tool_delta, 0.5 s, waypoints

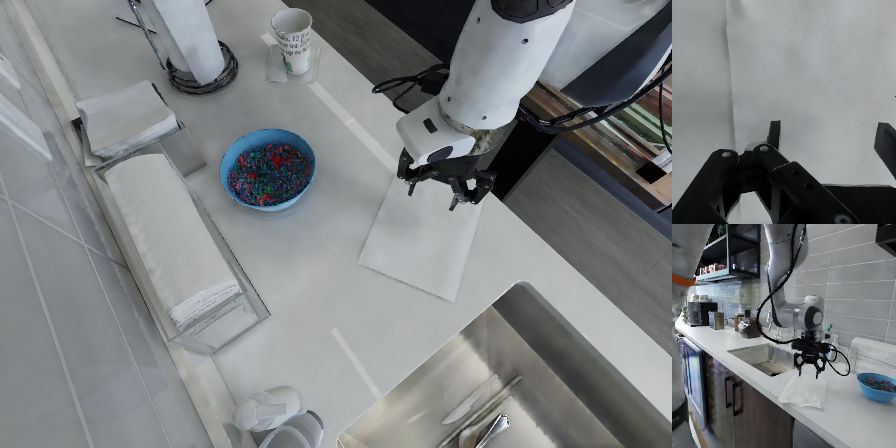R 165 506 303, 0 100 0, 91 0 -41, 70. Camera 739, 0 90 45, 100 0 0

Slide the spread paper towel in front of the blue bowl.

R498499541500500500501
